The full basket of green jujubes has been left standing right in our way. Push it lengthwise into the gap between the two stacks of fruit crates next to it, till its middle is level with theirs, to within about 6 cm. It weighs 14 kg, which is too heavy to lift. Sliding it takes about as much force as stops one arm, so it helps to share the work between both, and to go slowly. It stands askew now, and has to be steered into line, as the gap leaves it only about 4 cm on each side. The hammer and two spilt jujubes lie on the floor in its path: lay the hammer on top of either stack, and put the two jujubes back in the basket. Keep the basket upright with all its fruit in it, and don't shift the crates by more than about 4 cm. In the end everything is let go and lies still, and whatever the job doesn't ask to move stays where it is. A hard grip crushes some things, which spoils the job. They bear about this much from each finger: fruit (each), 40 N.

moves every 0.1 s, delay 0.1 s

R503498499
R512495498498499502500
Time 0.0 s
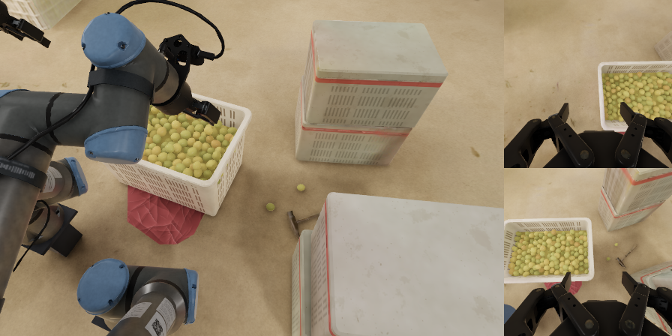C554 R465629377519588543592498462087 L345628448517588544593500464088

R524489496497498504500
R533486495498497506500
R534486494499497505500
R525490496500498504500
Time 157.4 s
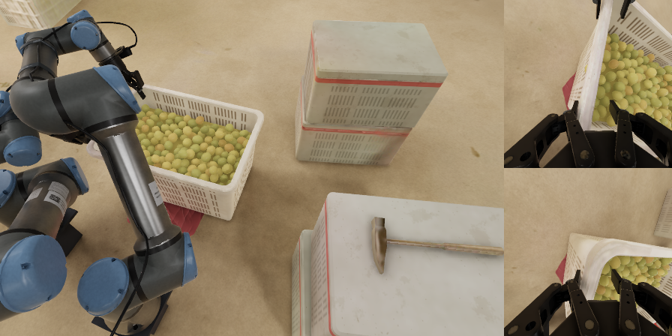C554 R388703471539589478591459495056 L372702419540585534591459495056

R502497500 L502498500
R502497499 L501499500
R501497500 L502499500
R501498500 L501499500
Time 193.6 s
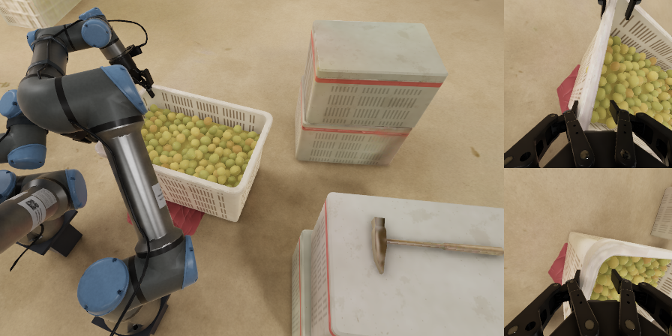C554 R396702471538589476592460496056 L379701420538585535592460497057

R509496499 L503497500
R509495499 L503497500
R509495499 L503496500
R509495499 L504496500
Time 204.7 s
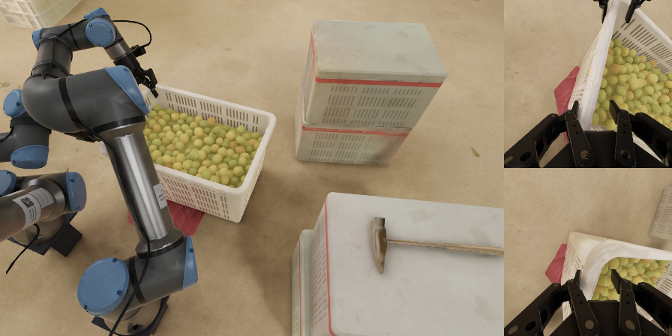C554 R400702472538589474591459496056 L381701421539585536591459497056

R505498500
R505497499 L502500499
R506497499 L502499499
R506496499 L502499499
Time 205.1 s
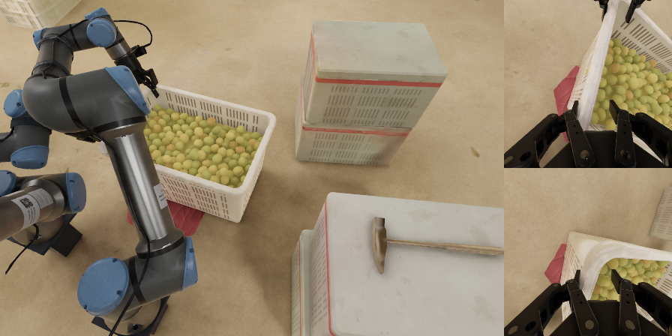C554 R400703472538589474591460496056 L382701421539585536591459497056

R506496499 L503498499
R507495499 L503498499
R507494499 L503498499
R508494499 L503497500
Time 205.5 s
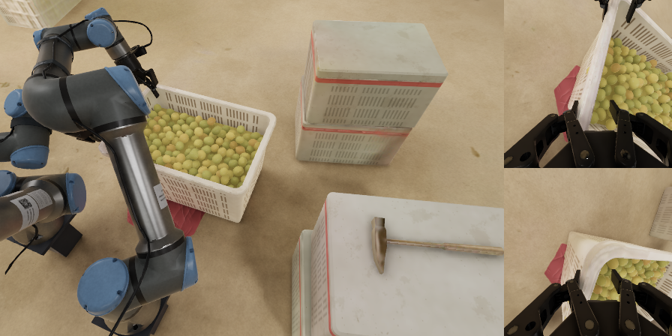C554 R400703472538589474592460497056 L382701421538585536592460498057

R508493499 L504497500
R508493499 L504496500
R508493499 L504496500
R508493499 L504496500
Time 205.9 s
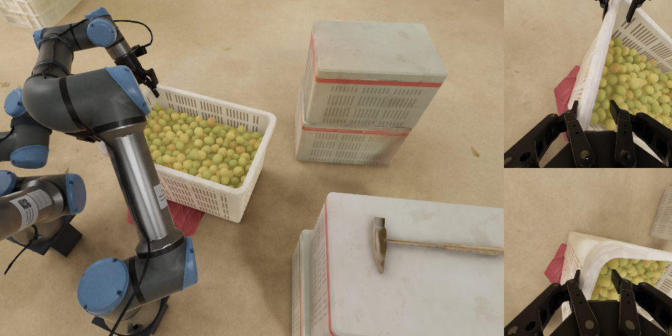C554 R401702472538589474592460497056 L382701421538585536592460498057

R508493499 L504496500
R508494499 L504497500
R508494499 L504497500
R508494499 L504497500
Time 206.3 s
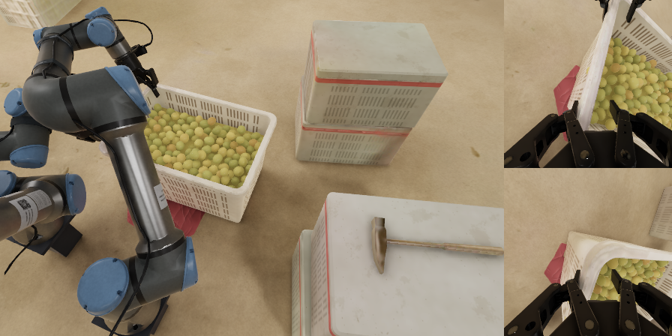C554 R401702472538589474592460497056 L382700420538585536592460498057

R508495499 L504498500
R508495499 L504498500
R508495499 L504498500
R508495499 L504498499
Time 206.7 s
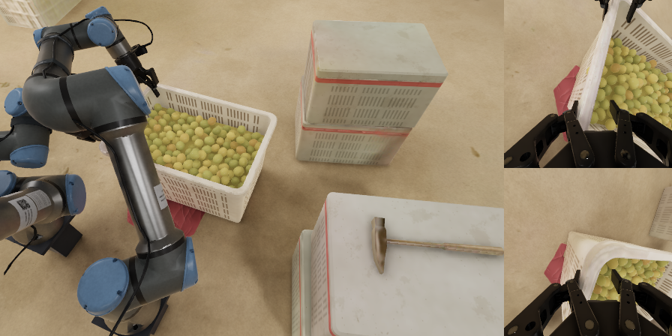C554 R401702472538589475592460496056 L382700421538585536592460498057

R508495499 L504498499
R509495499 L504498499
R509495499 L505498499
R509495499 L505498499
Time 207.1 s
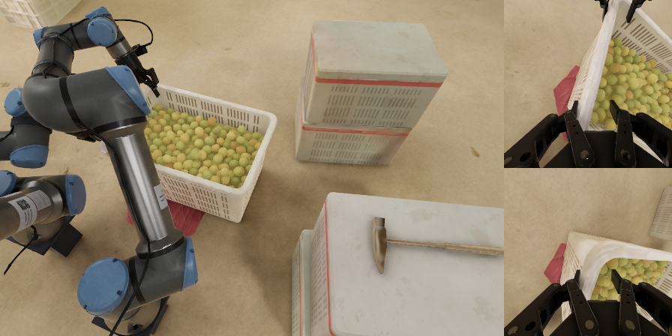C554 R401702472538589474592460497056 L382700421538585536592460498057

R509495499 L505498499
R509495499 L504499499
R509495499 L504499499
R509495499 L505499499
R509495499 L505499499
R509496498 L505499499
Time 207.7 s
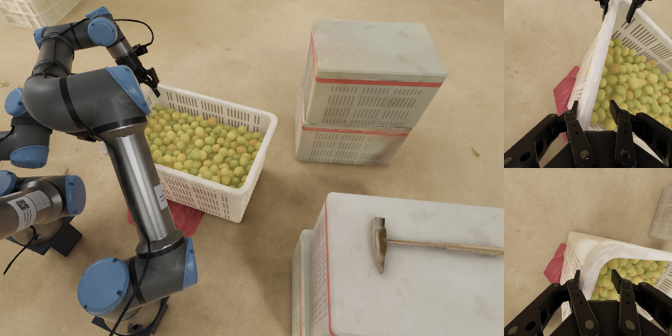C554 R402701472538589474592460496056 L383700421538585536592460498057

R509496498 L505499499
R509495498 L505499499
R509495498 L504498499
R509495498 L505498499
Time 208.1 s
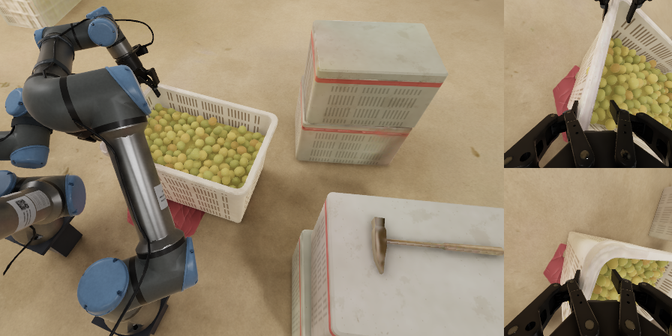C554 R402702472538589475592460496056 L383700421538585536592460498057

R509495498 L504499499
R509495499 L505499499
R500500500 L500500500500500500500
R500500500 L500500500
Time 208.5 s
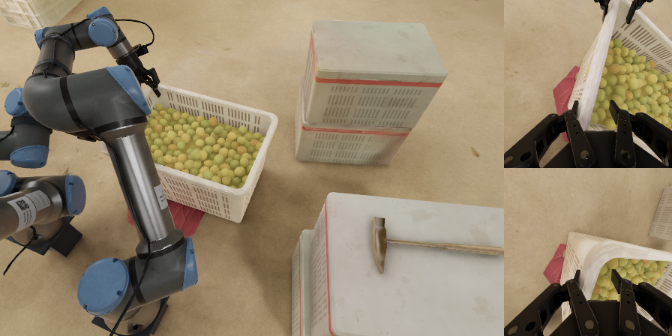C554 R402702472538589474592460496056 L383700420538585536592460498057

R498494499 L500497501
R498494500 L497498502
R498496501 L496500501
L496501501
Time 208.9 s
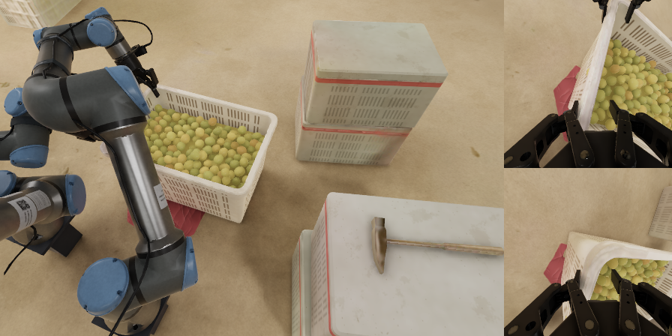C554 R401702472538589474591459496056 L382700421538585536592460498056

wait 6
R500501499 L501502499
R501501498500499501500 L502503498500501499500
R501501498 L503504498
R501500498 L502503499
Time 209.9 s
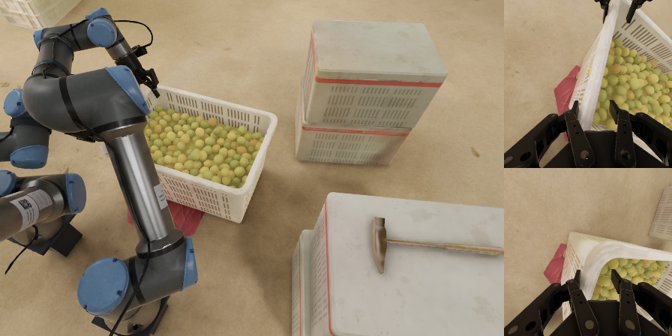C554 R401702472538589474591460497056 L382701420539585536591460497056

R501499499 L502502499
R502498499 L502500499
R503497500 L502499499
R504497500 L502499500
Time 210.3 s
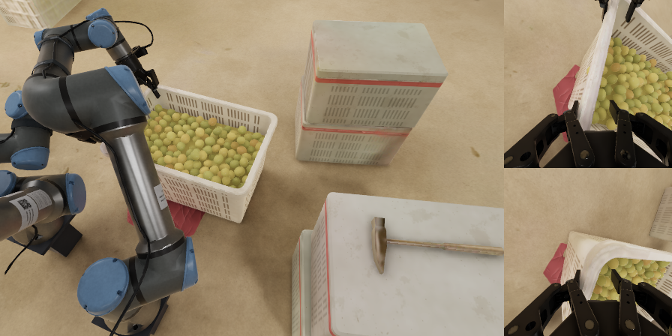C554 R401703471538589475592460497056 L383702420539585536591459497056

R505497499 L502498500
R506496499 L502498500
R507496499 L502498500
R507495499 L502497500
